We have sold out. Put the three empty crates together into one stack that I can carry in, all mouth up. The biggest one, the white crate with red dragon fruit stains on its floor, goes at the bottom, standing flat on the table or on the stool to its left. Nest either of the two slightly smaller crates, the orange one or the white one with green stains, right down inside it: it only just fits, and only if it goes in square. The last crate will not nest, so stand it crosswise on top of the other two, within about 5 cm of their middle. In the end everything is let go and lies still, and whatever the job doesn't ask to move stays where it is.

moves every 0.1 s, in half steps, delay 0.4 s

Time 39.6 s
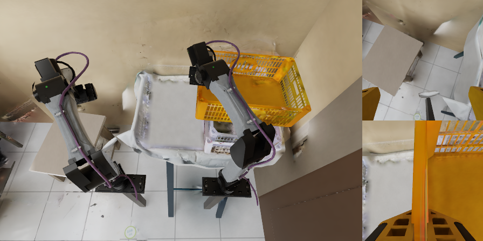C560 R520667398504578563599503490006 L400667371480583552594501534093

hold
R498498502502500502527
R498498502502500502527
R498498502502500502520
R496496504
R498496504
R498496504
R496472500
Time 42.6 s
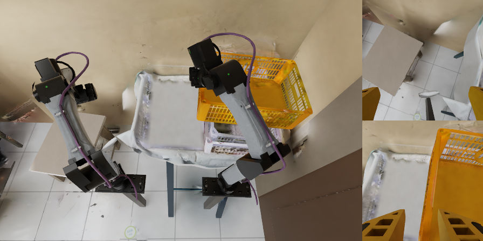C560 R517644381497572570600499506031 L400667371480583552594501534093

R498496504
R498496504
R498498504
R498498504
R498498502
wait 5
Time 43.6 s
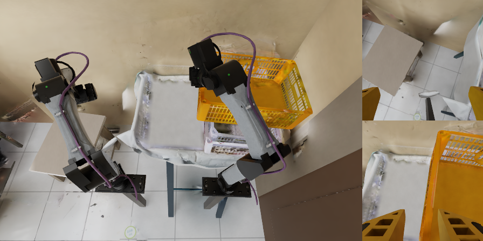C560 R517644381496571570600499506031 L400667371480583552594501534093

hold
hold
hold
hold
hold
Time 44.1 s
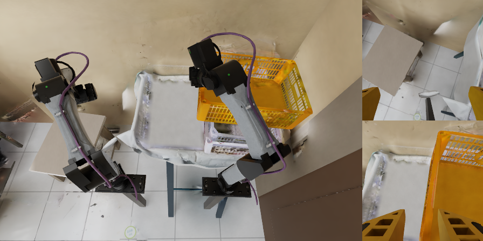C560 R517644381496571570600499506031 L400667371480583552594501534093

hold
hold
hold
hold
hold
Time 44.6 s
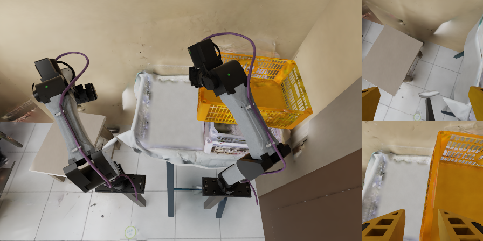C560 R517644381496571570600499506031 L400667371480583552594501534093

done
